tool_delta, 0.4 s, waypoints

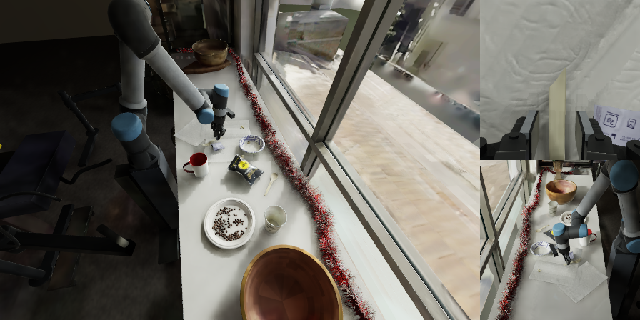R -135 801 846, -16 98 -12, 61 0 -79, 26. Camera 836, 0 77 64, 100 0 0

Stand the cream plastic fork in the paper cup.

R498499510500500500501
